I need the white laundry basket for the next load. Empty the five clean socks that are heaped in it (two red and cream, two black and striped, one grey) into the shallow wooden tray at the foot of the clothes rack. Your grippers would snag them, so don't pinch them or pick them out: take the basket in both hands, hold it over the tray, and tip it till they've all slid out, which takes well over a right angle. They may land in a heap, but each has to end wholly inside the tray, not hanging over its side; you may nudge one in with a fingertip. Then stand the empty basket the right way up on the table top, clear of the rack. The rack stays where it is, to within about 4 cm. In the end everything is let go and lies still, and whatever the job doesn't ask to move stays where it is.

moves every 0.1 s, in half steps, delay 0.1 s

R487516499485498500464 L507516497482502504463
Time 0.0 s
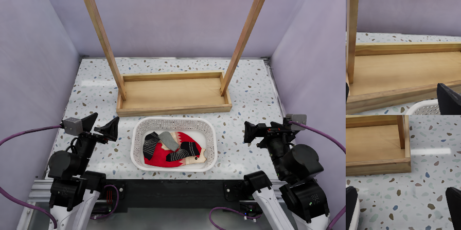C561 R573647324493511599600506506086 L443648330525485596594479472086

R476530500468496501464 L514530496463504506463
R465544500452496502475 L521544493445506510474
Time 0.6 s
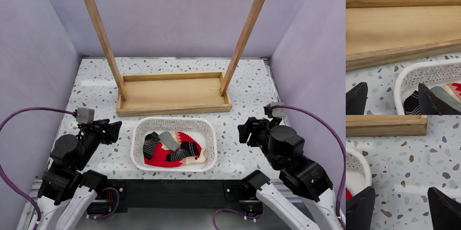C561 R565657325487542590599507510051 L448657330531521593594476474050

R456560485432498509500 L517566479417502511500
R452560482430496510500 L522566475417504511500
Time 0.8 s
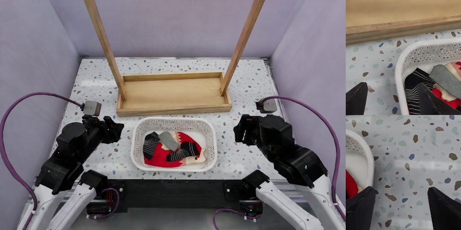C561 R562662326488557581599509509051 L449663330529542586595475480050

R450558481431494512500 L523560474418506508500
R447556480431494513500 L529556472419508506500
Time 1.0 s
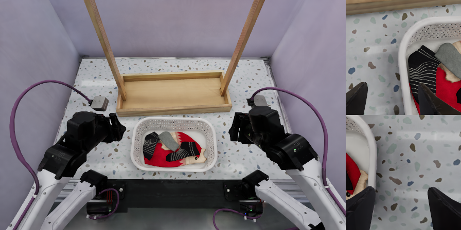C561 R559668325487572568599511507051 L450669329527561575596476485050

R447554480433494513500 L531554471419508506500
R449550479435494512500 L531550471421508505500
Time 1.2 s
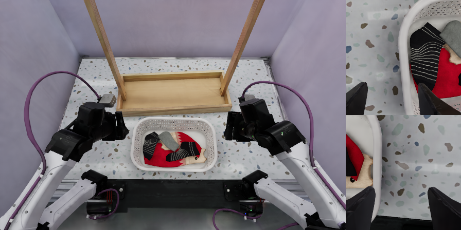C561 R555673325486583553599513506051 L452675328525577559597477488050

R452546480436494514500 L529544472423508504500
R459540481441494511500 L525538473428506502500
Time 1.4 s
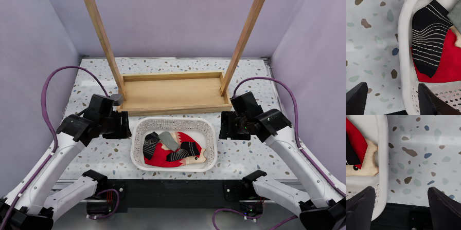C561 R552679324484592536599515505051 L454680327523588541597479491050

R464534483446494511500 L522530475435506501500
R471526485454494510500 L518524477443504500500
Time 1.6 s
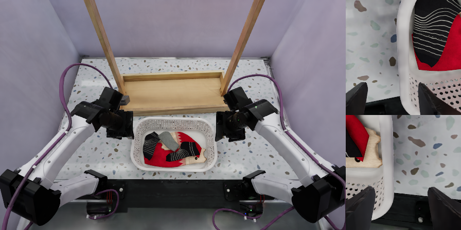C561 R549684324483596520599516502051 L455686327520596521598480494050

R476526485458494510500 L518514481449504499500
R485510487473494508500 L513500485466504498500
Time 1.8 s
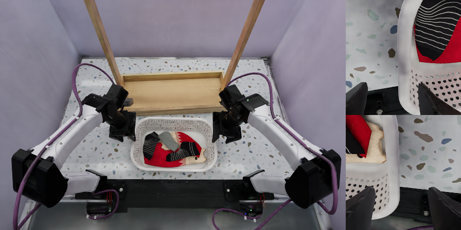C561 R547688324482598508598518500051 L456689326519598507598481497050

R491496489485494507500 L509492487480504496500
R494484492495494504500 L505480487493502494500
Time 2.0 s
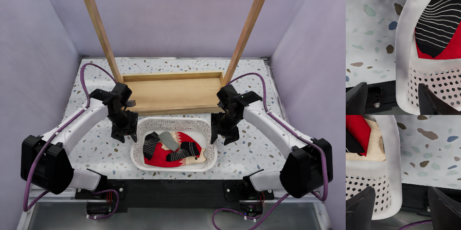C561 R546691323481598500598519499051 L457692325518598498598482499050

R497480493497494503500 L505476491497502493500
R499482494 L506478493498502495500
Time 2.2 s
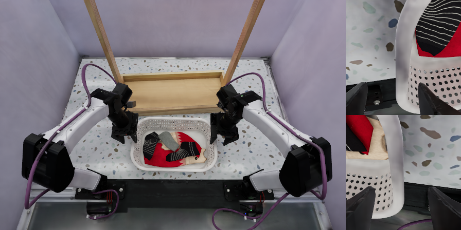C561 R546691323480598500598520499051 L457692325518598496598482499050

R501484493 L505478496499502494500
R501488493 L505480496
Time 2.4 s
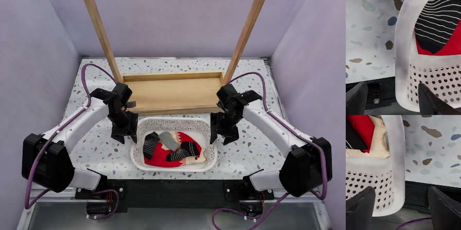C561 R546690323479598499598521500051 L457691324518598495598482499050

R501494493 L503486497
R502496495 L501492497
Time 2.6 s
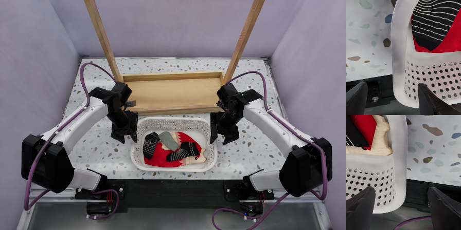C561 R546689323479598499598521501051 L458690324520598495598480498050

R500498500
hold
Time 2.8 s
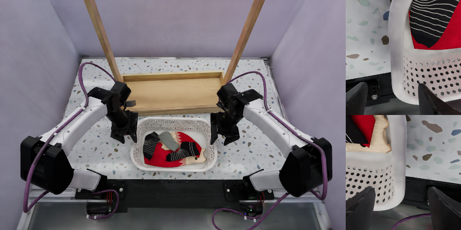C561 R546688322479598497598521501051 L458689324520598495598480498050

hold
hold
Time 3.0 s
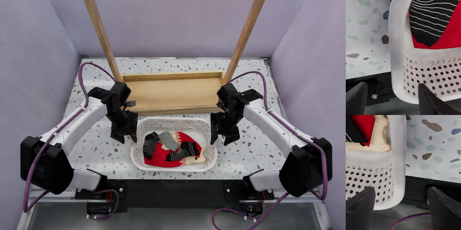C561 R546688322479598497598521501051 L458689324520598495598479498050

R495522502494500501500 L506524504494502501500
R488544503487498501500 L511544506485504500500
R484562498483498501500 L514564502478504501500
R482574495480496500500 L517576499478506501500
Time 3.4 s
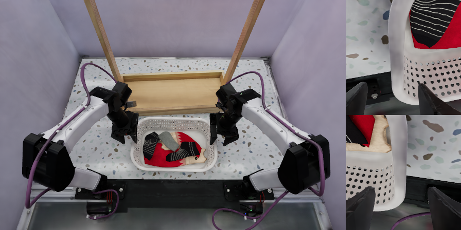C561 R545691322479598494598521501051 L458691324520598491598480498050

R484570490483498501500 L517570494482506499500
R486562489484498503500 L515564489486506498500
